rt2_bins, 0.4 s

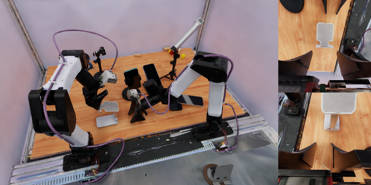R 162 74 35, -7 91 -42, 100 7 -2, 46. L 188 222 171, 0 -42 -91, -100 -7 3, 85. Camera -403 163 779, 69 -16 -70, -23 -97 0

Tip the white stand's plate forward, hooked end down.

0 148 141 121 164 136 129 117 128 128 128 128 128 127 0
